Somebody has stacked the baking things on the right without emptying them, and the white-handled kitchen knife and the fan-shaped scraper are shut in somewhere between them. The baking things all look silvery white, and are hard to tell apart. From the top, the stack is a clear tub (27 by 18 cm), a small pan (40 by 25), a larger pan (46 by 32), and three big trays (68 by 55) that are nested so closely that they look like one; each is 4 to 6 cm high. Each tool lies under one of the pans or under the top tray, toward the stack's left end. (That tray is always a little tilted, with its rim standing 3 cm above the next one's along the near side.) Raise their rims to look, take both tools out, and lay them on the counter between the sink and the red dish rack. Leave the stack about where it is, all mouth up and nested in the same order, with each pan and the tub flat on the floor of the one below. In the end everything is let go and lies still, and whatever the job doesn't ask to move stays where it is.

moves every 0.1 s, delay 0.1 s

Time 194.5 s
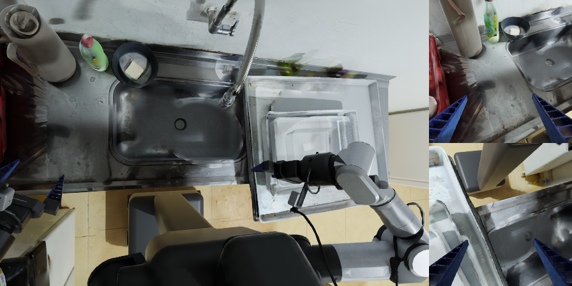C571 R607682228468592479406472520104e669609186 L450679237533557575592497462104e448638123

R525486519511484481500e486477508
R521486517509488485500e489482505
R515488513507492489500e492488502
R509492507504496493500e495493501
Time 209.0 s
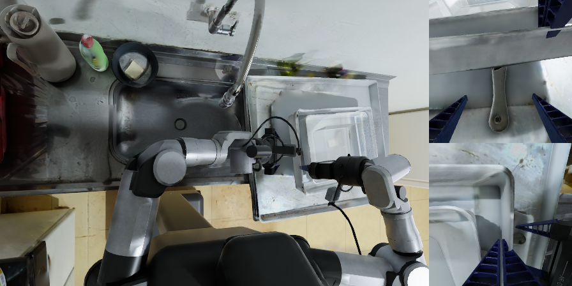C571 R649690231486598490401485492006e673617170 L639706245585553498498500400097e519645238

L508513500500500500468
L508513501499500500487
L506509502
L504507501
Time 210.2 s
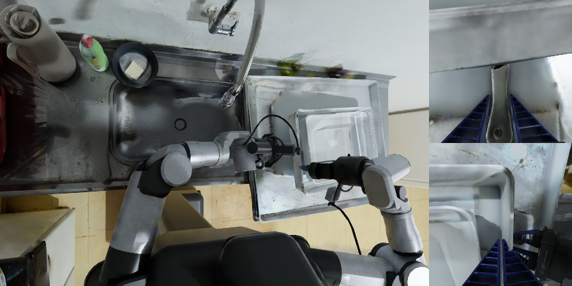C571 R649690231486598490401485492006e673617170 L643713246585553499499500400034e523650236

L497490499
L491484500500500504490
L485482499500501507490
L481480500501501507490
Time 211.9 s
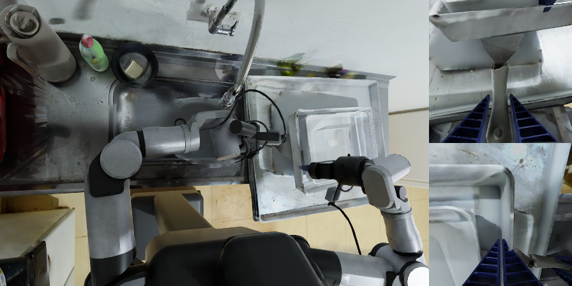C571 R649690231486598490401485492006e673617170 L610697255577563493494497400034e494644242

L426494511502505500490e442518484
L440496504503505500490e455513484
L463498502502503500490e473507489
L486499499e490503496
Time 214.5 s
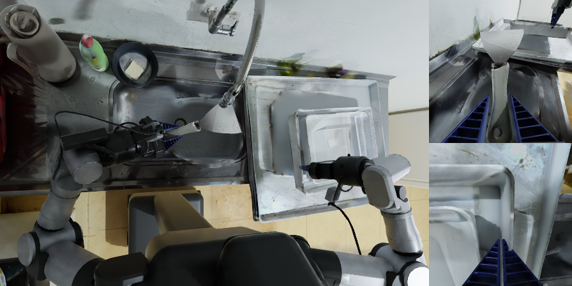C571 R649690231486598490401485492006e673617170 L536691262591530529534488407034e452688184

L431521487498482509490e496496443
L434520483498483510490e498492446
L438518479497485511490e499489450
L443517477496487511490e501486456
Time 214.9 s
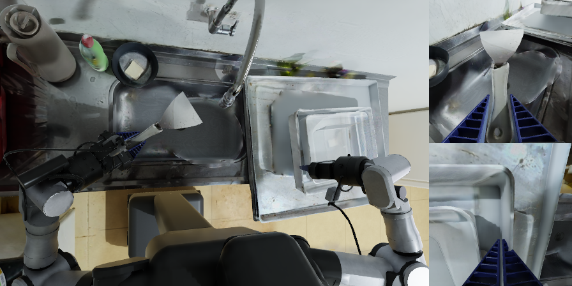C571 R649690231486598490401485492006e673617170 L508700257576542550557492419034e450687161

L450514477497489511490e502486462
L458511478497491510490e503486467
L467508481497493509490e502487475
L476505486498495507490e502490482
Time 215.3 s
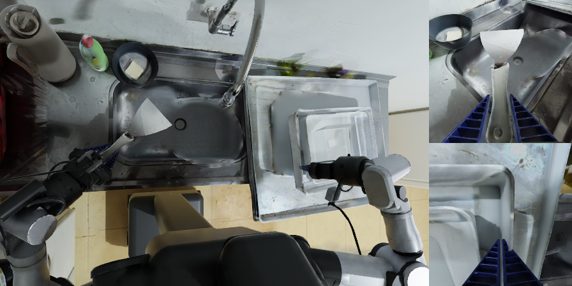C571 R649690231486598490401485492006e673617170 L488705248561554558570498428034e451682147

L487503491498497504490e502494489
L495501496e501498496
hold
hold
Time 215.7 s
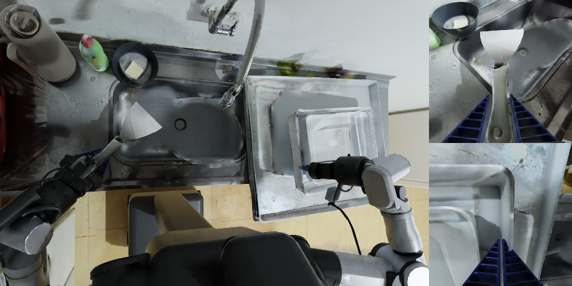C571 R649690231486598490401485492006e673617170 L483706245556559558572500431034e452679142

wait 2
L477505508502489498490e510504491
L420518515505464496490e532510475
L369535499505446497490e549512464
L384536478502454499490e542507471
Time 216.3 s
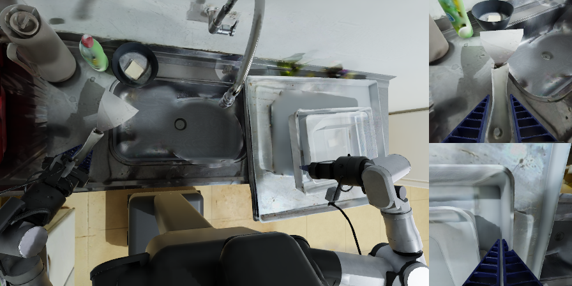C571 R649690231486598490401485492006e673617170 L462710249535553577591500458034e458682137

L445520481500479500490e520502487
L489504495500496499490
hold
hold
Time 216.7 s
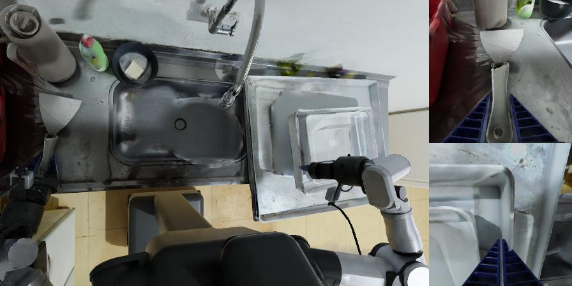C571 R649690231486598490401485492006e673617170 L441717244512553584599500486034e467683131

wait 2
R496504499
R492508499500500498495
R488510498
R487509497500500498495
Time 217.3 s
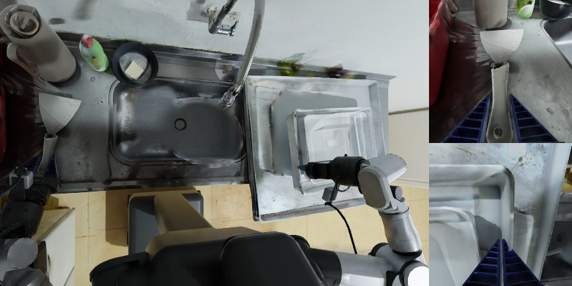C571 R647692231487599491401486493006e673617170 L441717244512553584599500486034e467683131

R487508498
R490506498500499499495
R490505498
R488506498500500498495
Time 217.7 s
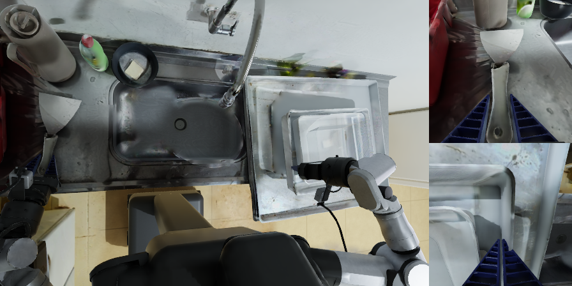C571 R643694230489599491401488493006e673616171 L441717244512553584599500486034e467683131

R485507498
R485506498
R489505498500499499495
R489505498
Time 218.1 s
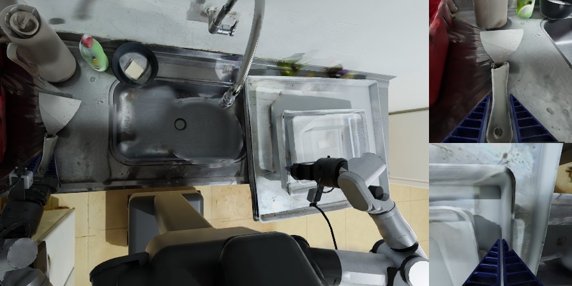C571 R637697230491599491401490493006e673616174 L441717244512553584599500486034e467683131

R487505498500500499495
R486506498500500499495
R486506498500499498495
R488505498
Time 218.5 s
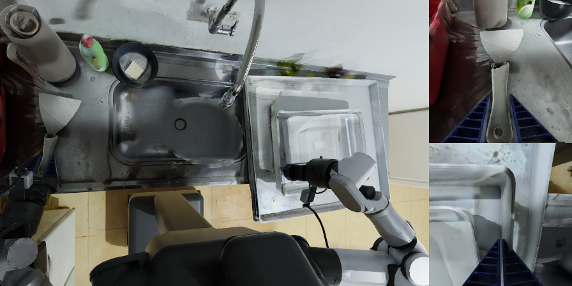C571 R633698229493599492401492493006e672615177 L441717244512553584599500486034e467683131

R488505498
R487505499500500499495
R485505498
R486505498
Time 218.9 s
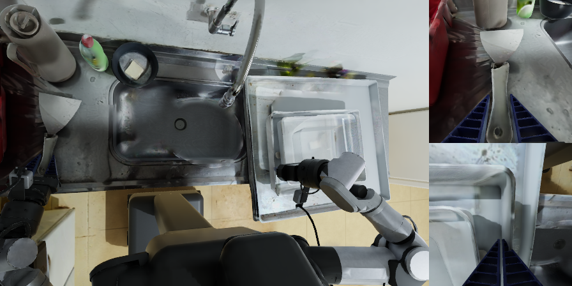C571 R628700229495600492400494493006e672613181 L441717244512553584599500486034e467683131

R487506498500499499495
R487507498500499498495
R487506498
R489506498500499499495 L500504500e499497498
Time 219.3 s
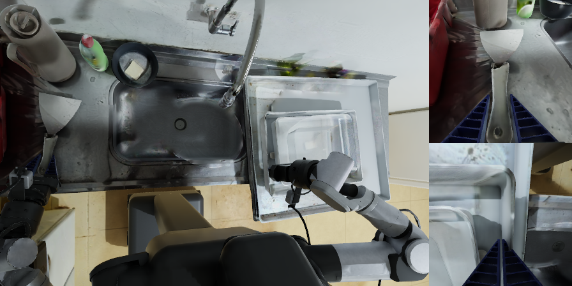C571 R623702229497600492400496493005e670612186 L441717244512553584599500486034e467683131

R491507498 L500509500e500498498
R494506498500500499495 L500512498
R497505499 L500511499
R499504499500500499495 L500510500
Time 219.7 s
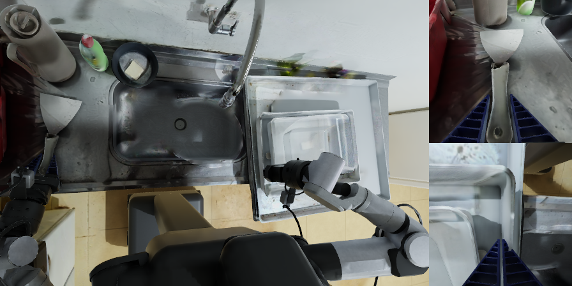C571 R620704228498600492400498493006e669611190 L441720244513553584599500485034e467683131

R499504500 L501509500
R499502500500499499514 L501507500
R499501500500499500512 L501506499
R500500500500500500509 L501505498499500500525
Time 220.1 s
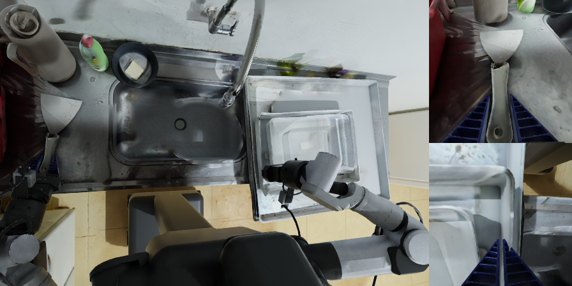C571 R620705228499600492400499492011e669611191 L441722245512552585599500485034e468684131

R500499500 L501505498499500500525e497495497
R501493500 L501504498499500500522e496495497
R501487500 L500502498499500500505
R500485501
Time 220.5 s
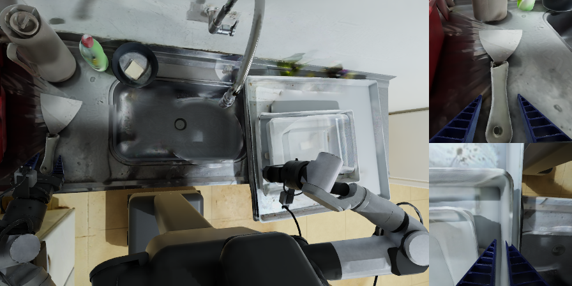C571 R620704228499600491400499493016e669611190 L441723244512553584599500485058e467683130

R500489502
R500482502 L500492500
R501473501 L500484500
R509474500501500501500 L500476500
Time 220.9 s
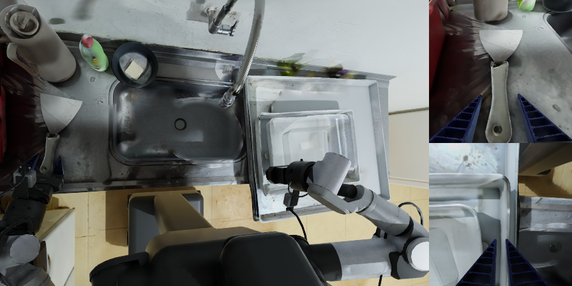C571 R620697227499600491400499493016e669610188 L441722244512553584599500486058e467682130

R518479497500500503500 L501472500
R515488497 L501479501
R508494500 L501489500
R505497499 L501495500
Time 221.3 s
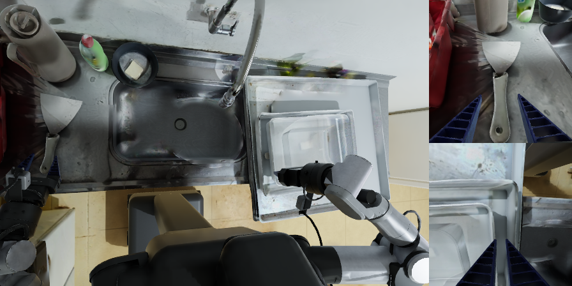C571 R625690226497600491400496492016e671612180 L441713244512553584599500486058e464679129

R505497499501501501500 L500495500
R504497499 L501495500
R503498499 L501495500
R503498500 L501496500
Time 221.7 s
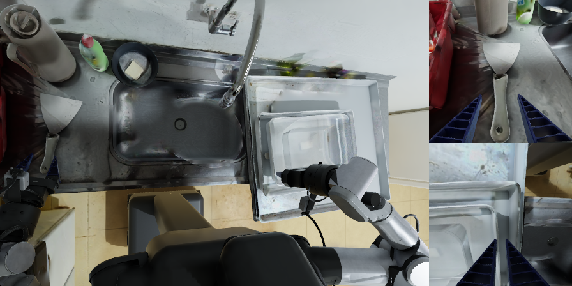C571 R626689226496600492400495493016e672613178 L441711244512553584599500486058e463678129

R503498500 L501496500
R503498500 L501497500
R503498499 L501497500
R503498499 L501497500
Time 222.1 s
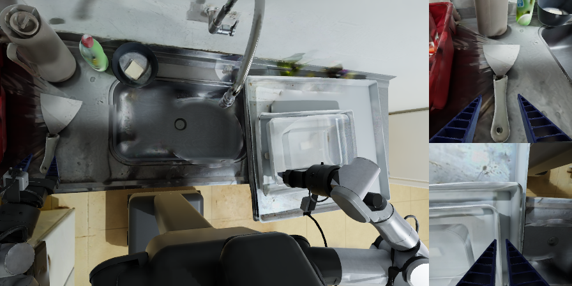C571 R627688226496600492400495493016e672614177 L441710244512553584599500486058e463678129

R502498500 L501497500
R502499500500500501500 L501497500
R502499500 L501497500
R503499499e499496496 L501497500
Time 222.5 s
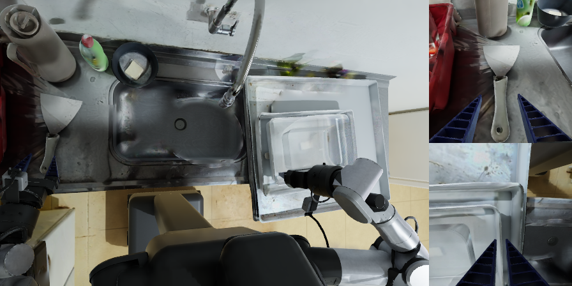C571 R628688225495600492400495493016e672614176 L441709244512553584599500486058e462678129

R503499499e498495497 L501497500
R503499499 L501497500
R502499499 L501497500
R502499499 L501497500
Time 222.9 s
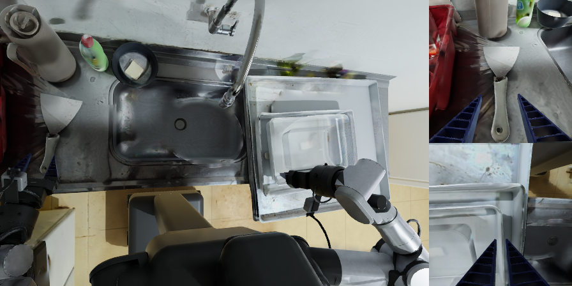C571 R629687225495600492400494493016e672613175 L441708244512553584599500486058e462677128

R502499499 L501498500
hold
hold
hold
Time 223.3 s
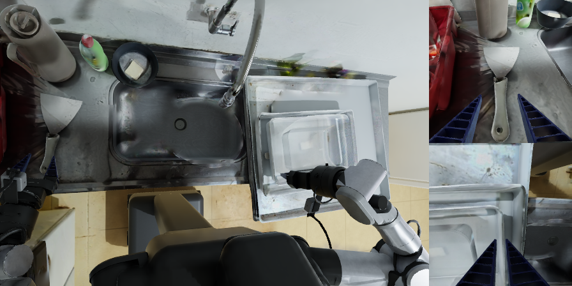C571 R629687225495600492400494493016e672613174 L441707244512553584599500486058e462677128

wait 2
R502506500499500501500 L503497500
R503512500499499501500 L506494500
R504515499 L506493500
R504515498499499500500 L506493500
R503511498 L504495500
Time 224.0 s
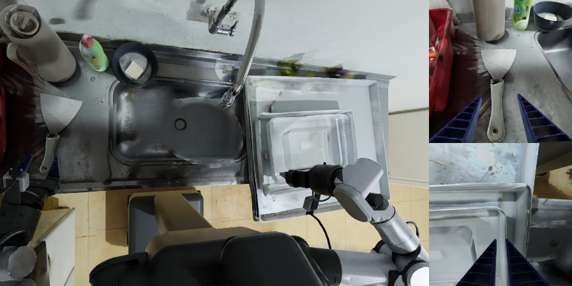C571 R631691225494599491401493492016e672613174 L443705244512553584599500486058e462676128

R501509498 L506494500
R500510499 L509491500
R500512499 L511489500
R499512499 L510490500
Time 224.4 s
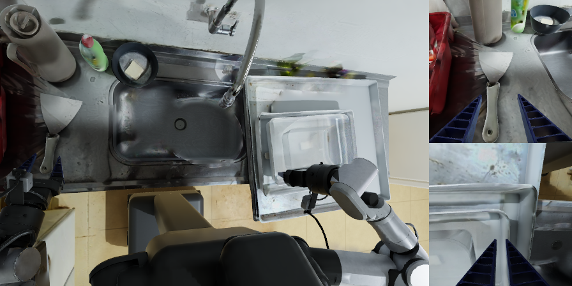C571 R631695225494599491401493492016e672614174 L446702244512553584599500486058e462675127

R499508499 L507493500
R499510499 L503497500498490484500
R500514499 L500500500495479468500
R500512498 L498500500496483474500
